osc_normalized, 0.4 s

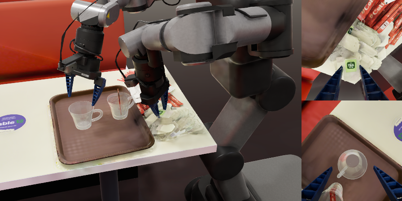R 510 -30 114, 25 24 -94, 68 -74 0, 100. L 260 68 82, -21 -7 -98, -71 -67 20, 37. Camera 545 1001 739, -22 -82 -53, -97 26 0

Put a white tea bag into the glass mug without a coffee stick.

[0.003, 0.000, 0.031, -0.002, 0.000, 0.002, -0.99, 0.000, 0.000, 0.000, 0.000, 0.000, 0.000, 0.43]
